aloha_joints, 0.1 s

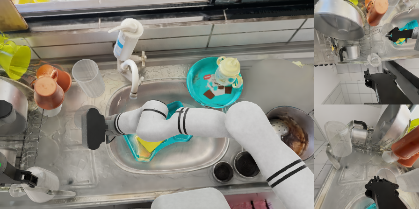R joints 99 113 -160 -49 -76 -24 155, 342 256 77, 16 62 -77, 98 0 19, 6. L joints -36 -19 109 106 61 100 -204, 182 376 262, -14 12 -98, -12 -99 -10, 62. Camera 107 58 928, 34 -3 -94, -8 -100 0
[-0.632, -0.328, 1.896, 1.858, 1.072, 1.750, -3.563, 1.00, 1.724, 1.972, -2.785, -0.853, -1.323, -0.420, 2.710, 0.10]

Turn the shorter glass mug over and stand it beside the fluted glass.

[-0.632, -0.330, 1.898, 1.856, 1.073, 1.743, -3.565, 1.00, 1.726, 1.971, -2.785, -0.858, -1.322, -0.422, 2.715, 0.00]
